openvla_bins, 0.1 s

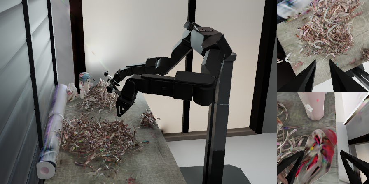R -223 -15 2413, -64 75 13, -22 -34 91, 99. L -83 98 1543, -35 83 43, 29 -34 89, 35. Camera 848, 0 -94 -34

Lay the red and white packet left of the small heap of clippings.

128 125 127 128 128 128 252 128 128 128 128 128 128 93
